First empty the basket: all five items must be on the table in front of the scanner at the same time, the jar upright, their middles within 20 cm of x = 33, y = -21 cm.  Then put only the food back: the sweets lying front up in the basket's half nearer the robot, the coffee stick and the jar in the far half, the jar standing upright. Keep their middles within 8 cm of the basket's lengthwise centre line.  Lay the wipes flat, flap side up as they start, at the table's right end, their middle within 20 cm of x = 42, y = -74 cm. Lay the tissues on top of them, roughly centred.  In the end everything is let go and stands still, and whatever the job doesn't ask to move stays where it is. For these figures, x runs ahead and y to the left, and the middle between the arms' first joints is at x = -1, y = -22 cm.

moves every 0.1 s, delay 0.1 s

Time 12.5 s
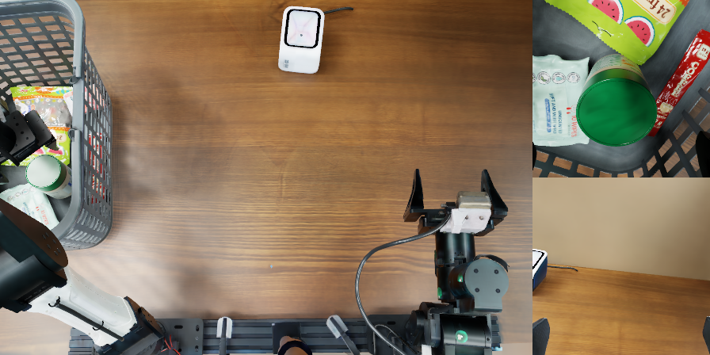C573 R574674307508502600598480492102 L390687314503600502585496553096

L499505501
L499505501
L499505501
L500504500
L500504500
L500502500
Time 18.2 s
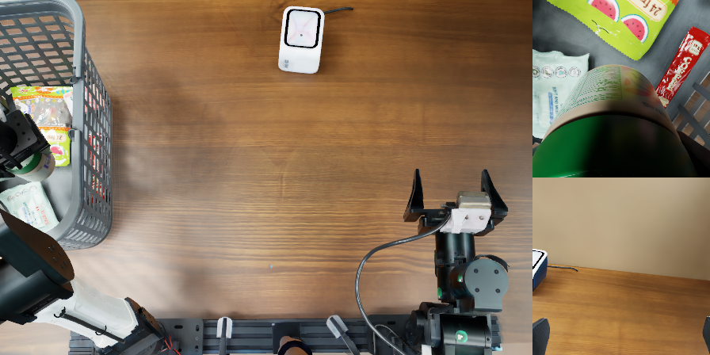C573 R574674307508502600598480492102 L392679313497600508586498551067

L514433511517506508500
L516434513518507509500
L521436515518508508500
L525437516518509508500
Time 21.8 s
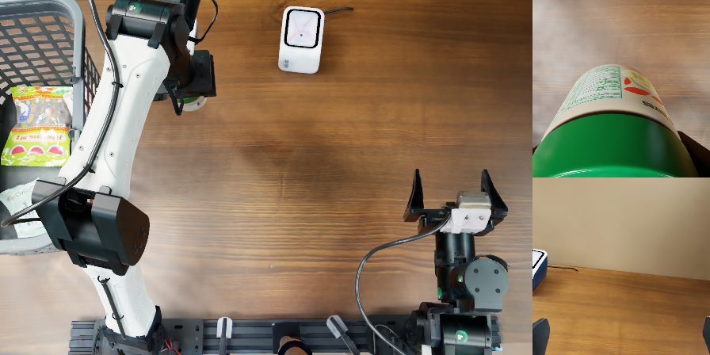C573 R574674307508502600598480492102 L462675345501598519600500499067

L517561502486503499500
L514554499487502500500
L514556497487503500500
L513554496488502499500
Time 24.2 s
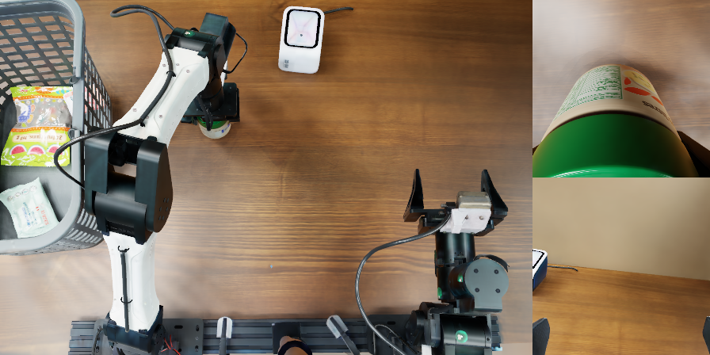C573 R574674307508502600598480492102 L469710346501600501600499494067

L501503498
hold
hold
hold
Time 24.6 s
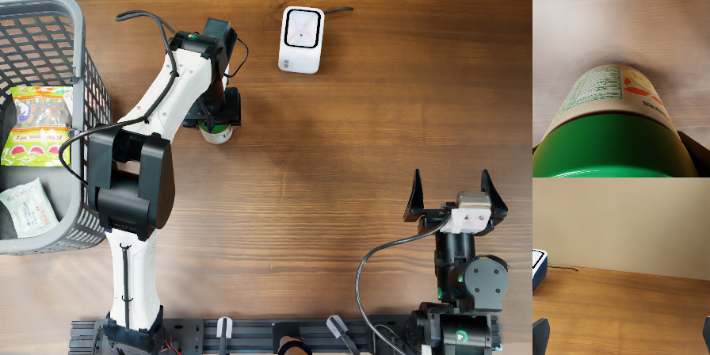C573 R574674307508502600598480492102 L470712345501600499600498494067

hold
L499499501501500500524
L499499501501500500524
L499499500500500500513
hold
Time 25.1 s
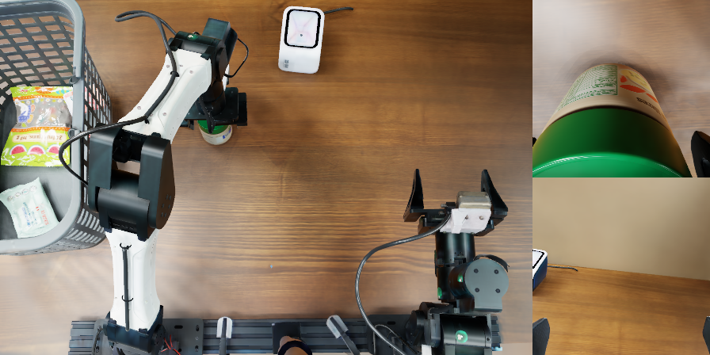C573 R574674307508502600598480492102 L470712346502600499600498494091

L499498500
hold
L499486500
L500475501
L501454505
L502438511505500499500
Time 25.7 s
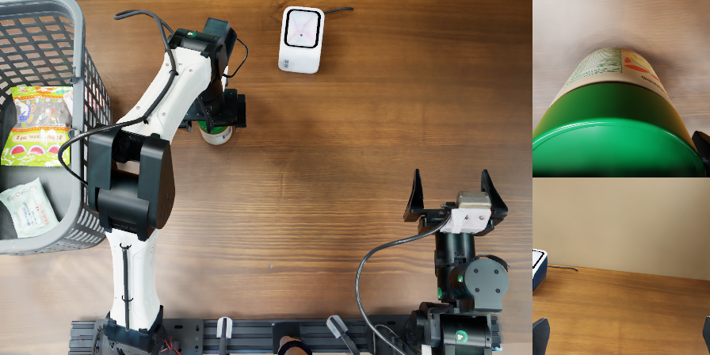C573 R574674307508502600598480492102 L469709343500600495600499494091

L496429511509500498500
L491427510513500498500
L483427503516500498495
L475421502520499498495
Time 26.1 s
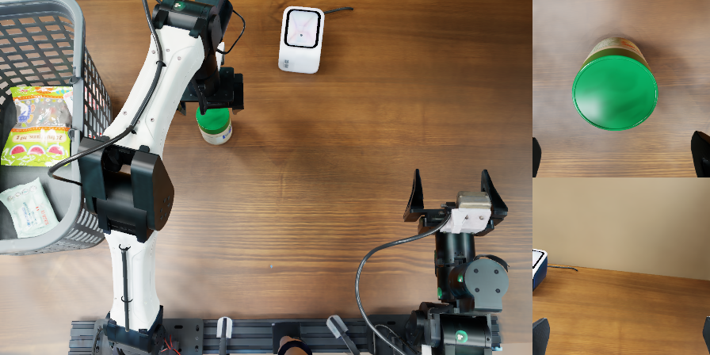C573 R574674307508502600598480492102 L469690344502600499600498493090

L466418499522498498491
L463420497523498498491
L460426494522499499491
L458430491521499500491
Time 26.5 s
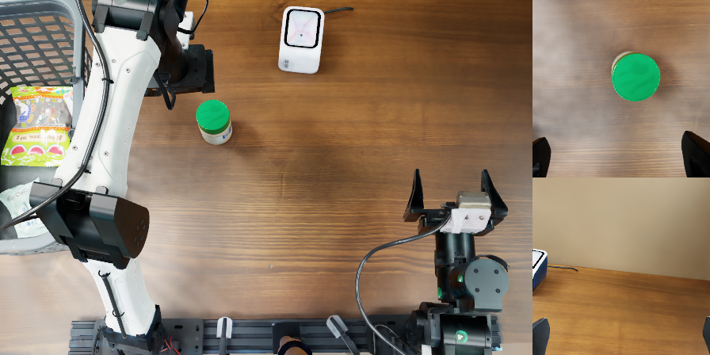C573 R574674307508502600598480492102 L459667343505598519600495496078

L454435488520499500491
L451438486519499500491
L453451486516499500491
L458463487512500500491
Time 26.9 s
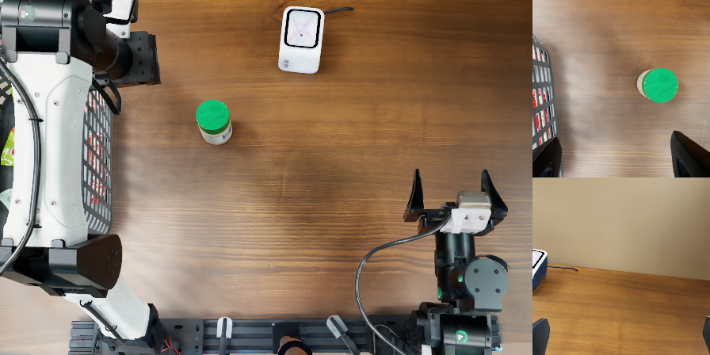C573 R574674307508502600598480492102 L443648339505593537600495499064

L462473488510500500494
L474481493507501500500
L473485492506501500492
L469488491505501499495
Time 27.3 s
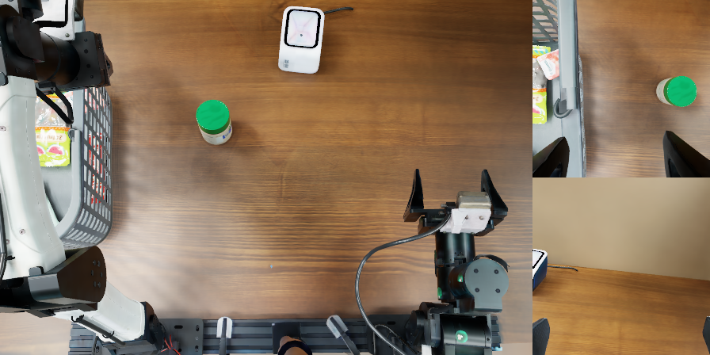C573 R574674307508502600598480492102 L431642335504590544600495502054

L460489489505500499500
L471490490505501500500
L475495490503502499495
L473501489502502498495
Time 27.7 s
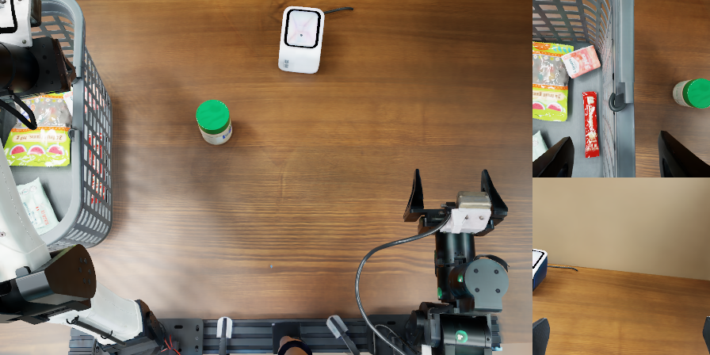C573 R574674307508502600598480492102 L418641333504589546600494505049

L465507488501501498500
L474506491
L479512494499503498500
L480521495497503496500
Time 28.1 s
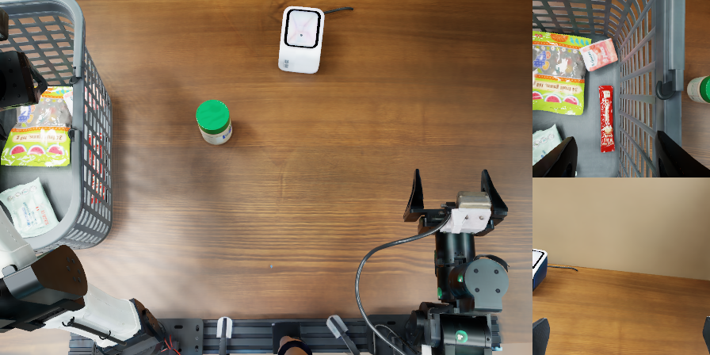C573 R574674307508502600598480492102 L408644329504589545599492507046

L475531494495502495500
L480526498496502496500
L484531499494503495500
L486536499493504494500
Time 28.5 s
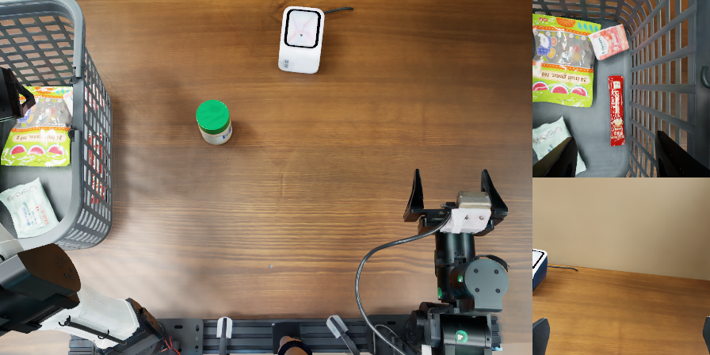C573 R574674307508502600598480492102 L401652326508591540599488507046

L483543498492503493500
L486535499494503494500
L492536500494503494500
L496539500494504494500
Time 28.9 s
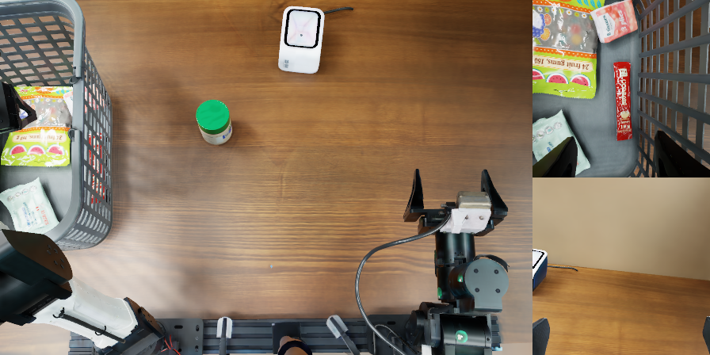C573 R574674307508502600598480492102 L397662325513593533598484507046

L498546500492503493500
L498538500493502493500
L504536501493502493500
L510536503494503493500
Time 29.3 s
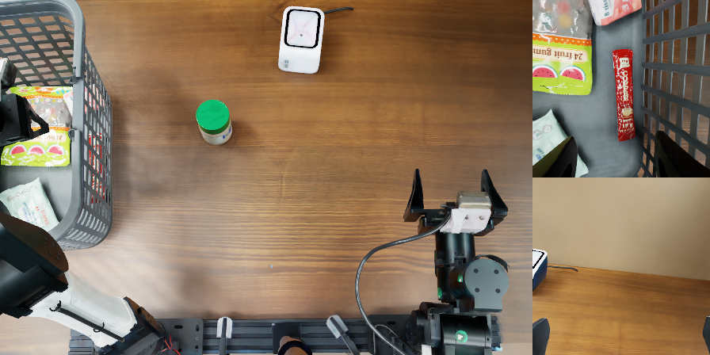C573 R574674307508502600598480492102 L397674325519595525598479505046

L517542505493503492500
L515535505494503493500
L520534505494503494500
L521532505495502494500
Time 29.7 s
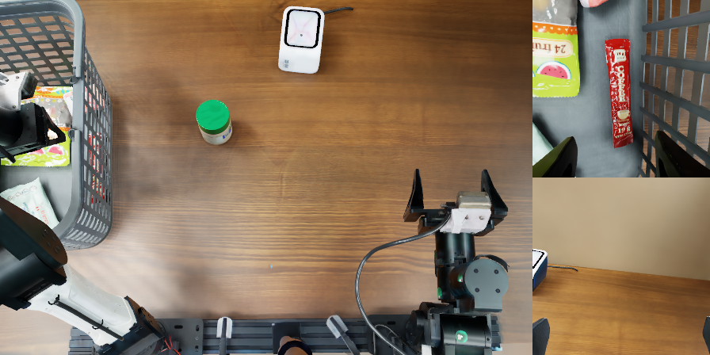C573 R574674307508502600598480492102 L400685325525595519596474504046

L522533504494502494500
L517525503495501495500
L513523503496500495500
L510521502497500496500
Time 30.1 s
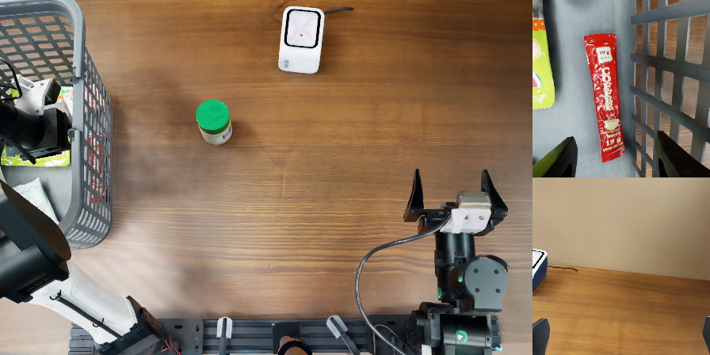C573 R574674307508502600598480492102 L405693326528595514596471503046

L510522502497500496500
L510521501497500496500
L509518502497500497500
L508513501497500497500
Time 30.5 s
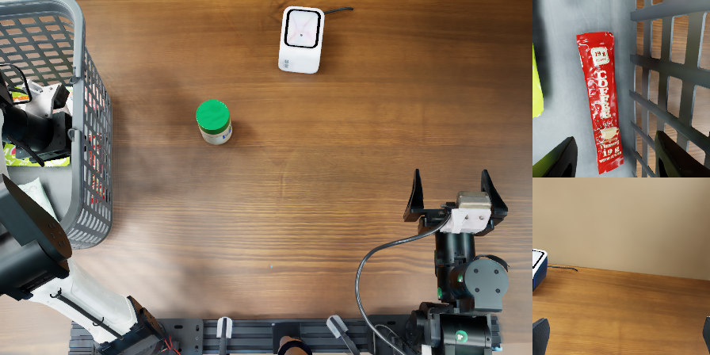C573 R574674307508502600598480492102 L407698326529595512595470503046

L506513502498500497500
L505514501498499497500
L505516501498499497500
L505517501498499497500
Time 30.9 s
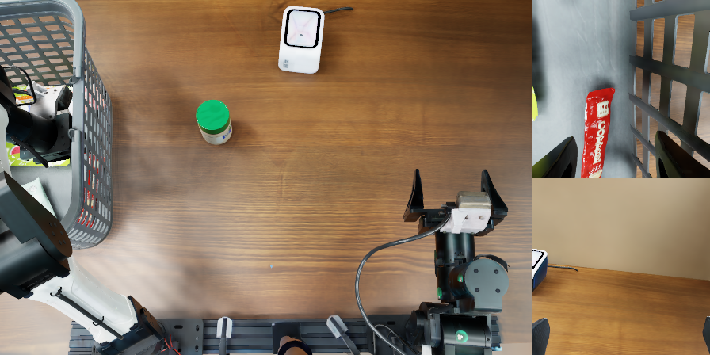C573 R574674307508502600598480492102 L407700326530595512595470503046

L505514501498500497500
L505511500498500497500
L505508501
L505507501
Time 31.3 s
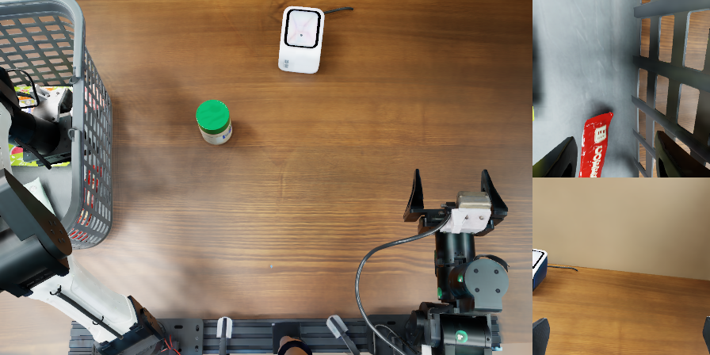C573 R574674307508502600598480492102 L408702326530595511595469503046

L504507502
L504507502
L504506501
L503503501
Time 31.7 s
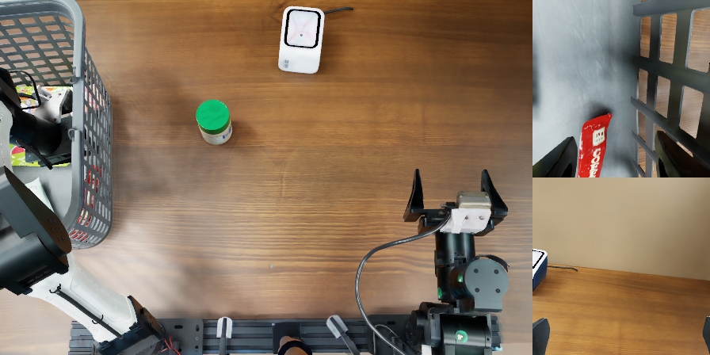C573 R574674307508502600598480492102 L408703326532594510595468503046

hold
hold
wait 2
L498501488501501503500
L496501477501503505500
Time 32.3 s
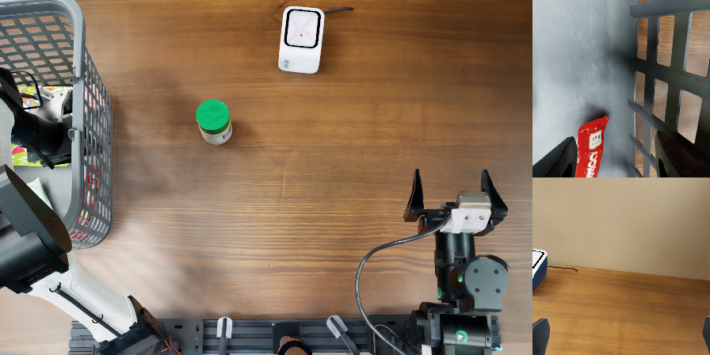C573 R574674307508502600598480492102 L409705326532594510594467503046

L495497468502505507500
L492488467505506510500
L489488466506507511500
L486491465506507512500
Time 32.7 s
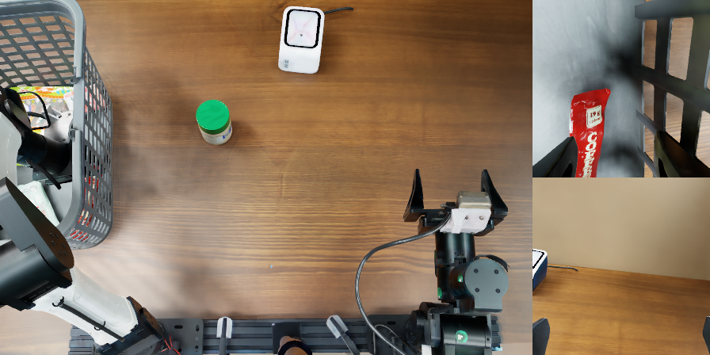C573 R574674307508502600598480492102 L410708317530595508595470500046

L485494465505507512500
L485495465504507512500
L487493476503506510500
L489500487503505508500
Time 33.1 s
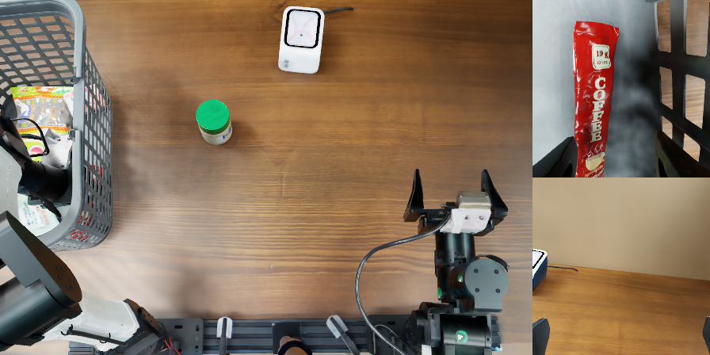C573 R574674307508502600598480492102 L409708306523597510597477494046

L490507496503503506500
L492506495501502505500
L492505495500501504500
L491506496500500504500
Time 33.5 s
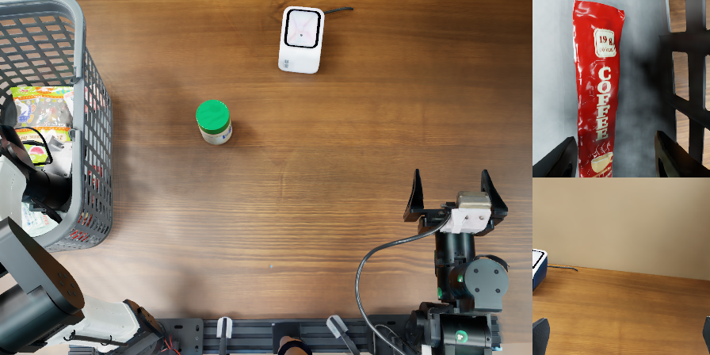C573 R574674307508502600598480492102 L409711305521597512598480490046

L492508496500500503500
L493509495
L493507495
L493507495
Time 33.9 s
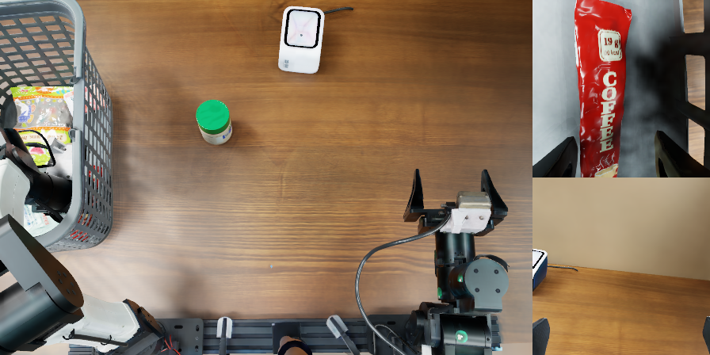C573 R574674307508502600598480492102 L408714305520597512598481490046

L493507496
L493506495
L493505495
L493505495
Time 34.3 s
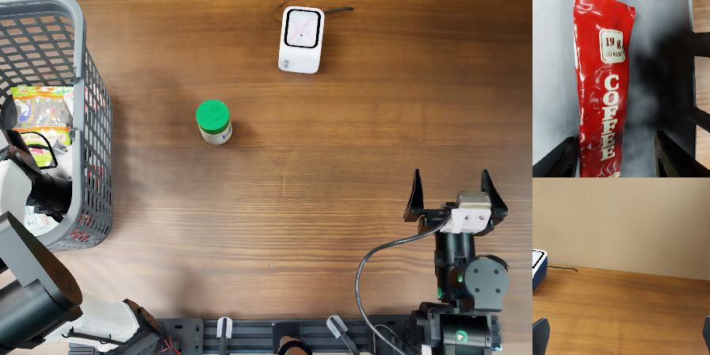C573 R574674307508502600598480492102 L408715305520597513598482490046

L493505495499500502495
L494505495499500502495
L495505494499500502491
L496505494499500501491
L497505494499500501491
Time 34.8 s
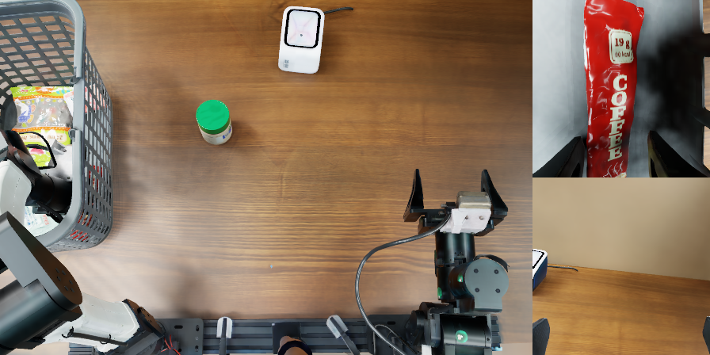C573 R574674307508502600598480492102 L407715305518598513598483491036

L499504494499501500491
L500504494498501499491
L502504494498501499491
L502504494498500499491
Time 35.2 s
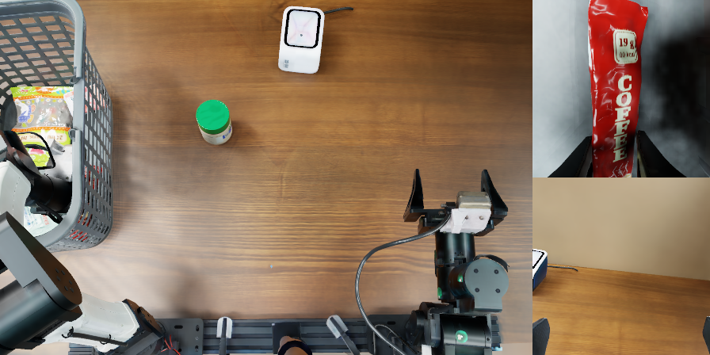C573 R574674307508502600598480492102 L406715306516598513598485490023

L502503495498500499491
L502503495498500499491
L502503495498500499492
L502503495498500499495
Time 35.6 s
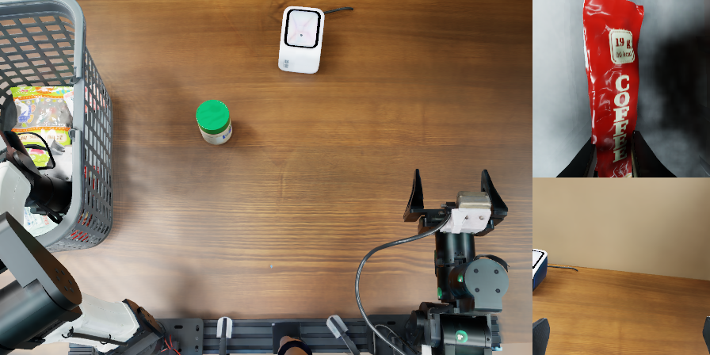C573 R574674307508502600598480492102 L406715305516598513598485490018

L502503495498500499506
L502503495
L502503495
L502503495
L502503495
L502503495
L502503495
L502503495
L502503495
L502492495
L501480495
L498460499500500500500
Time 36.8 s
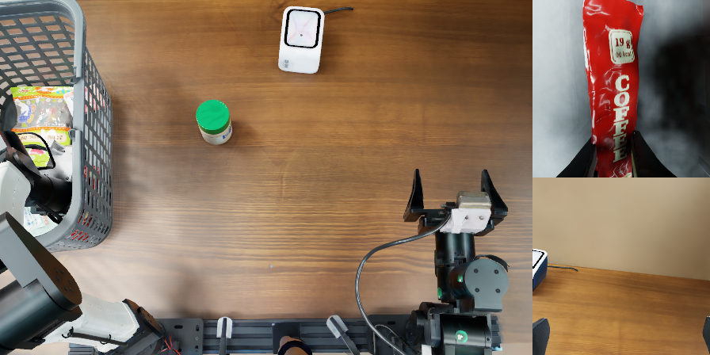C573 R574674307508502600598480492102 L407715305518598512598483490018

L490441507504500503500
L480426517509499508500
L472420525514498511500
L469417528517498513500
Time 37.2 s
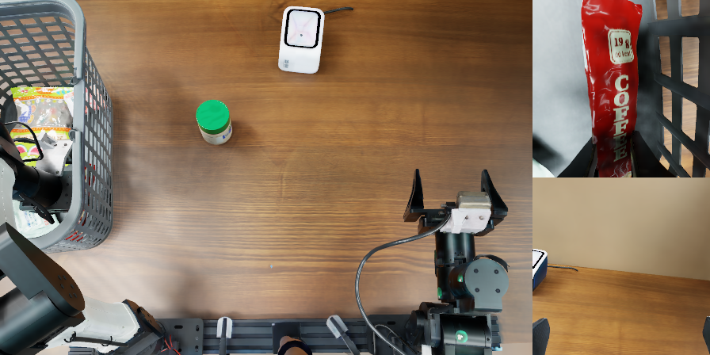C573 R574674307508502600598480492102 L407702304521597509597480491018

L472416523517498514500
L481414519518499514500
L489412516519499515500
L501412513519500515500
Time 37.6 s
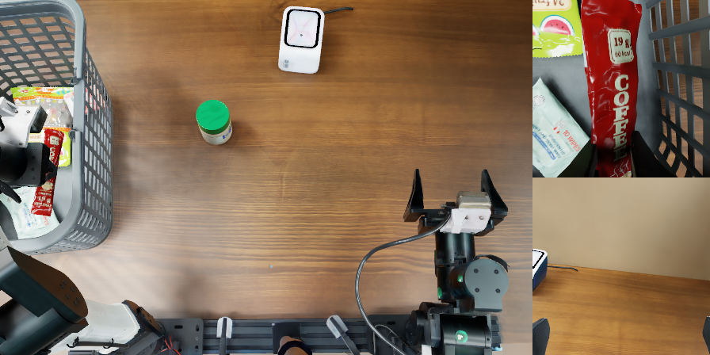C573 R574674307508502600598480492102 L401680311512597522599490490018

L511412511518501515500
L523415509518502514500
L528418506518502514500
L536424502517503512500
